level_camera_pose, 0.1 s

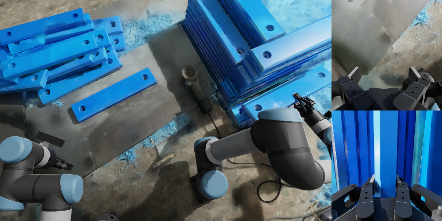R 639 1021 421, -40 21 89, 8 98 -19, 31. L -420 903 96, 0 100 -2, 95 -1 -32, 85. Camera 1209, 0 94 33, 100 0 0
R660755355460521589508598481031 L395726274500600498595499468085

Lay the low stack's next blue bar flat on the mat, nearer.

R660748355463524590509597478000
